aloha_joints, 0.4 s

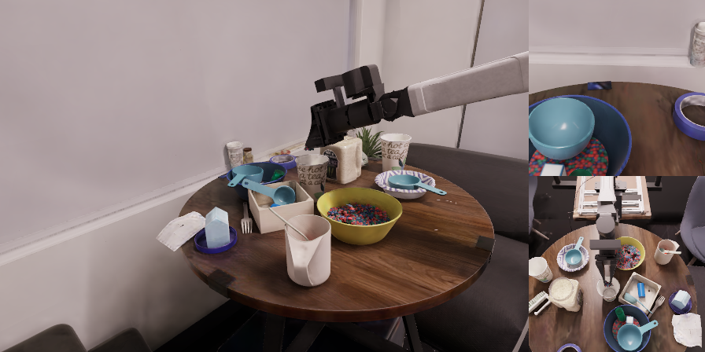R joints 1 141 123 -1 0 0, 693 6 153, 95 0 -32, 0 -100 0, 15. Camera 214 619 391, 68 -63 -38, -70 -71 -8
[0.009, 2.453, 2.147, -0.016, 0.003, 0.004, 0.21]

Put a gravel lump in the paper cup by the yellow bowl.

[0.011, 2.450, 2.143, -0.024, 0.008, 0.005, 0.00]
